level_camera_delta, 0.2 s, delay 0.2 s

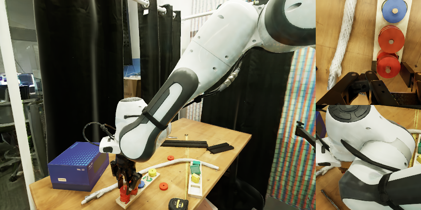R -130 435 478, -10 99 4, 81 11 -57, 36. Camera 495, 0 24 97, 100 2 0

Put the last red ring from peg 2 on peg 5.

R503506499497501492489
